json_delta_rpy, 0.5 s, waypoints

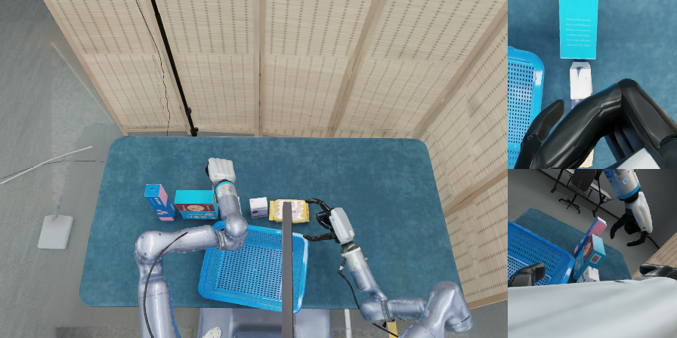R 405 -113 295, 10 99 -13, 86 -2 52, 97, tips -12 73 136, -19 156 139, -24 80 86, -35 82 68, -53 81 63. L 542 167 254, 6 8 -100, 100 7 7, 56, tips 4 86 127, 19 133 143, 23 76 89, 35 81 71, 51 82 61. Camera 58 25 1273, 47 3 -88, 4 -100 -1

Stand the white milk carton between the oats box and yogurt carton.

{"done": true}
